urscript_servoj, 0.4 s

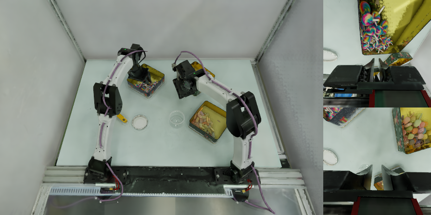R joints 31 114 93 -41 2 8, 393 -64 112, 43 21 -88, 40 -92 -3, 30. L joints -15 142 137 -74 7 -81, 491 125 99, 17 -17 -97, 90 -38 22, 13. Camera -179 13 951, 51 3 -86, 2 -100 -3
servoj([0.5464, 1.9831, 1.6262, -0.7203, 0.0422, 0.1457]) # right
rq_move(169) # right
servoj([-0.2602, 2.4859, 2.3908, -1.2834, 0.1203, -1.4189]) # left
rq_move(216) # left

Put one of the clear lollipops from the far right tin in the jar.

servoj([0.4052, 2.1222, 1.8677, -0.7453, -0.1383, -0.1759]) # right
rq_move(167) # right
servoj([-0.2383, 2.4613, 2.4275, -1.3500, 0.0851, -1.6425]) # left
rq_move(214) # left
